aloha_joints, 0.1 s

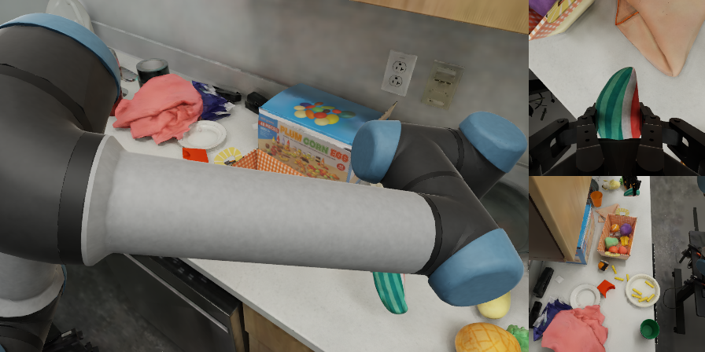R joints -229 -62 78 -94 -87 -95, 521 -373 137, -9 19 -98, 71 -68 -20, 40. Camera 105 -404 672, 60 43 -68, 58 -82 0
[-3.997, -1.087, 1.360, -1.636, -1.512, -1.659, 0.48]

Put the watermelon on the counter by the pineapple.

[-4.082, -0.976, 1.325, -1.708, -1.531, -1.744, 0.01]
